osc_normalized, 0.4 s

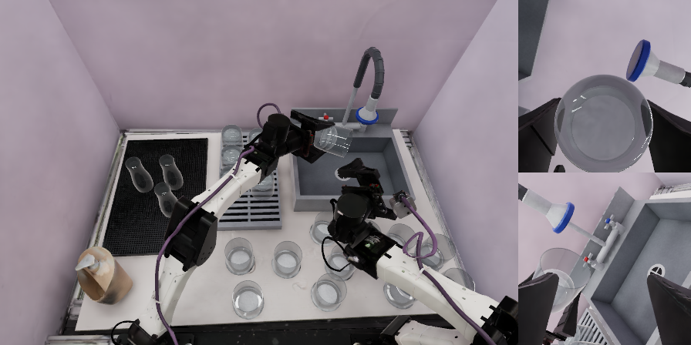R 353 -232 286, 78 -63 -2, -42 -49 -77, 85. L 510 -156 265, 56 -80 -21, 33 -2 94, 71. Camera -85 46 934, 57 -1 -82, 0 -100 1

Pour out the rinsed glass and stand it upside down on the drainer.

[0.078, -0.199, -0.107, -0.204, 0.410, 0.025, 0.15, -0.013, 0.020, -0.009, 0.263, -0.333, -0.133, 0.30]
